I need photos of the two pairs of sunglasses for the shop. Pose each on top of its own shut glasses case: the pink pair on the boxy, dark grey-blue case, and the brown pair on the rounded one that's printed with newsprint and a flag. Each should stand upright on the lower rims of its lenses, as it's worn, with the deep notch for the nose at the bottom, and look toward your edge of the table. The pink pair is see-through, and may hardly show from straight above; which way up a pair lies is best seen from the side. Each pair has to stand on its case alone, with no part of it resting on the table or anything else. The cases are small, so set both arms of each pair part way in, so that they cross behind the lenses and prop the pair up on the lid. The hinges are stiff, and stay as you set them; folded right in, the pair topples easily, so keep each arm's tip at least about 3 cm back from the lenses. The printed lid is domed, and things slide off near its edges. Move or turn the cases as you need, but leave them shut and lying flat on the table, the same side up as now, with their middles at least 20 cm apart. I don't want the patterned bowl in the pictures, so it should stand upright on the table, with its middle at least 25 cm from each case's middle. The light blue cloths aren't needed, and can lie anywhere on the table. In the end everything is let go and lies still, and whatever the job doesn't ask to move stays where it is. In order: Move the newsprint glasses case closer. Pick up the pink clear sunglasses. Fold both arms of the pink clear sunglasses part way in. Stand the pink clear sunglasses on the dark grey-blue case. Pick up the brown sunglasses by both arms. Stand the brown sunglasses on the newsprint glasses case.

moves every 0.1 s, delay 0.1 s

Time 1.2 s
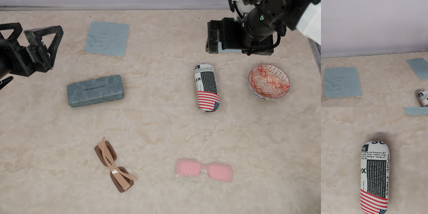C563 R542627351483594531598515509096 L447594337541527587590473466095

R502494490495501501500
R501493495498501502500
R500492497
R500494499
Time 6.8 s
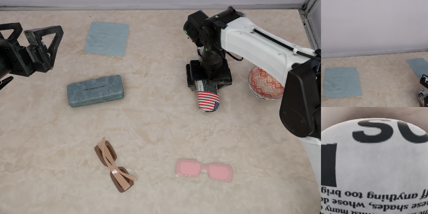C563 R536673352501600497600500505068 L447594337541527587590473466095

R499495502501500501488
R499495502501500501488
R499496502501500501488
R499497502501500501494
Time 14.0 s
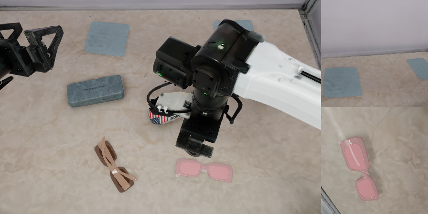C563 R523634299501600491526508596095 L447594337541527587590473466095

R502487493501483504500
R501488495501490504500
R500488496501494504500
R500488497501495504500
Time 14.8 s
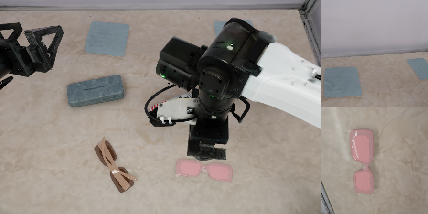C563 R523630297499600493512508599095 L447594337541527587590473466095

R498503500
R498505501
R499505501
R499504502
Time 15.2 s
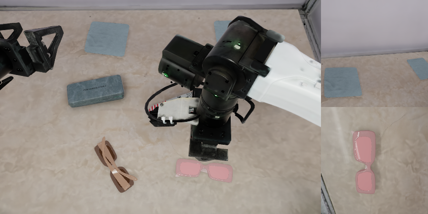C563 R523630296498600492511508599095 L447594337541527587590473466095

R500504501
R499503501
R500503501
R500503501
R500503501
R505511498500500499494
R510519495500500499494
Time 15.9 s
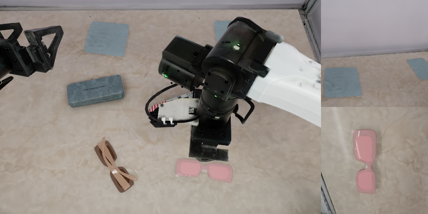C563 R524631296499600491511509599093 L447594337541527587590473466095

R519533490500501500488
R523535489503501503488
R525535489505501507488
R523536490506501509492
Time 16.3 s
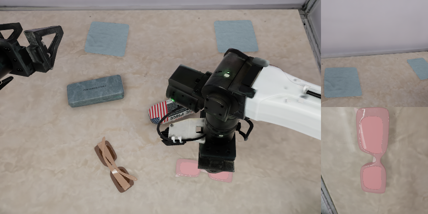C563 R534646289506599486512513598077 L447594337541527587590473466095

R517543495507501509495
R511549497506501509500
R500545502506500508500
R491538507506500509500
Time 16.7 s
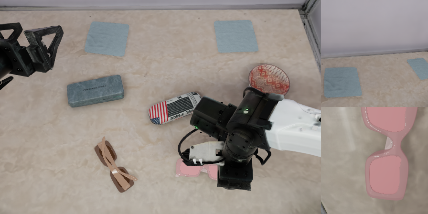C563 R543663284506599486513513598072 L447594337541527587590473466095

R485526511507500509500
R485523510506500507500
R489516508504500505500
R493509507502501503500
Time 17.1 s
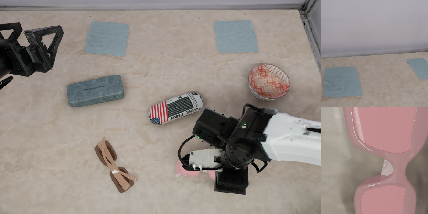C563 R542670285501599490513510599072 L447594337541527587590473466095

R494503505502500502500
R496501504
R497500503
R498500503
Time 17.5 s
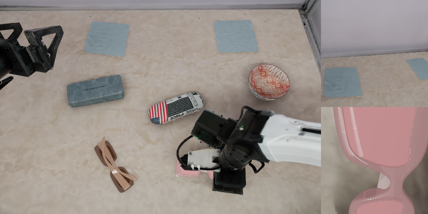C563 R541671286499600491513509599072 L447594337541527587590473466095

R498500502
R498500502
R499499502
R499499502
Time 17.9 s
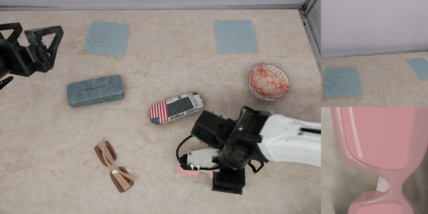C563 R540672286499600491513509599072 L447594337541527587590473466095

R499499502
R499499502
R499499502
R499499502
R499499501
R499499501
R499500501501500501495 L505502497497505502495
R499502501501501501495 L510504493493510504495
R499502501501500500492 L520507487487519507492
R500502500500500500492 L529505482483526510492
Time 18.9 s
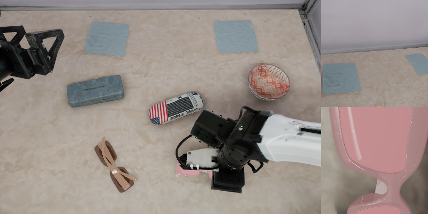C563 R540672286498600492513509599066 L449595335545533583589473462089

R502502499500500499492 L534508479479532512492
R502502499500500499492 L536515474476536514492
R502501499500500499492 L536521469473538515492
R502501499500500499492 L535524465472539515492
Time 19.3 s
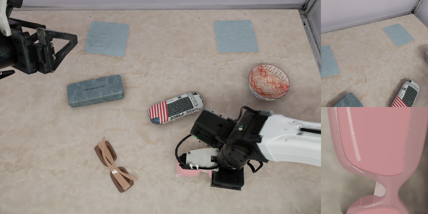C563 R540672286498600492513509599054 L460595332562551560578473443077

R502501499500500499492 L533523462471539515492
R502501499500500499492 L532522459471540515492
R502501499500500499492 L530520458472539514492
R502501499500500499492 L528520455472538513492
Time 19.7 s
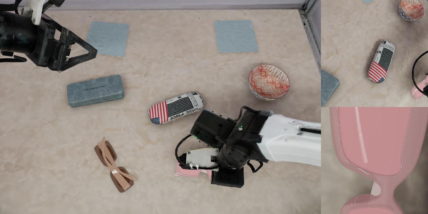C563 R540672286498600492513508599045 L470600329567570524561467428066

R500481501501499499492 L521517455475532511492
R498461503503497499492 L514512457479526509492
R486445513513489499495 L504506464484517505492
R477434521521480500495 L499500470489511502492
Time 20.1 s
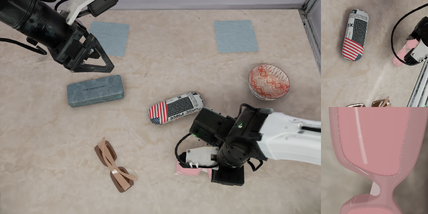C563 R538666288499600494512506599043 L477604323562578495546459422055

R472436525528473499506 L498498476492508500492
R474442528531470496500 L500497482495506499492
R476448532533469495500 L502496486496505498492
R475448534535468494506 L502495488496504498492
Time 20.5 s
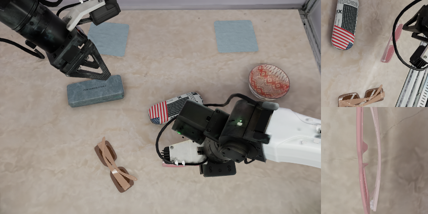C563 R527651294497598520485480597039 L476605319560579489544456422043

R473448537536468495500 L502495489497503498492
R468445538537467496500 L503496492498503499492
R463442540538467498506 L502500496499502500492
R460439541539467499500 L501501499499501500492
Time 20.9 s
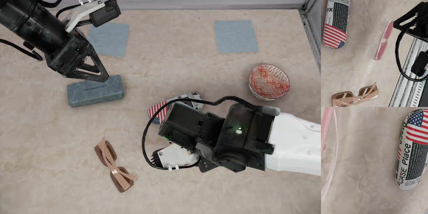C563 R520641302492589545455456578034 L476603316561578486541454421032

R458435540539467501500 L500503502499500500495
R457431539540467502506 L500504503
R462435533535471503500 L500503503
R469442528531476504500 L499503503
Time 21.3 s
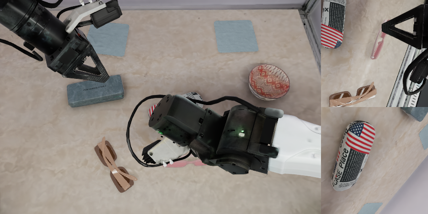C563 R509629312475572565435438543029 L477603316561577485540453421027

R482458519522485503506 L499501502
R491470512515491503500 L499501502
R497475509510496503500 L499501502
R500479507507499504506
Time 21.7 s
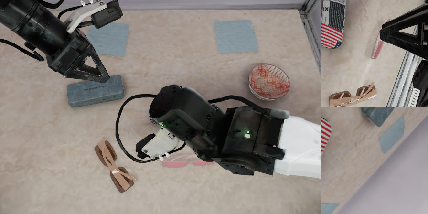C563 R503624314466563570429434525025 L477604316561578484540453422027

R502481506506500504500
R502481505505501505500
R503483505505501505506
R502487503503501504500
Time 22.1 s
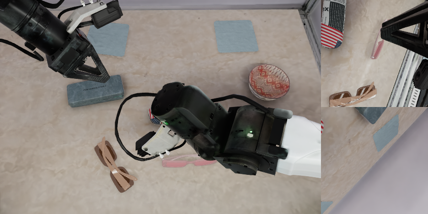C563 R503620316464559572431431522021 L477604316561578485540453421027

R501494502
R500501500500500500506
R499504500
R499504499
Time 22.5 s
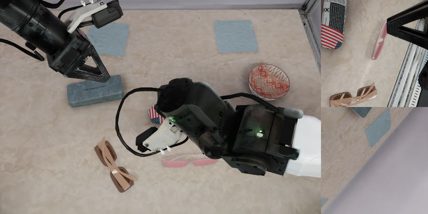C563 R504618316463557573433429521015 L477604316561577485540453421027

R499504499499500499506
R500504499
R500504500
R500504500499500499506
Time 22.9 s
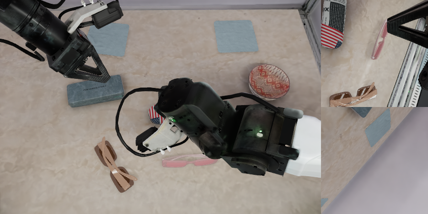C563 R504618316463557573433429521012 L477604316561578485540453422027

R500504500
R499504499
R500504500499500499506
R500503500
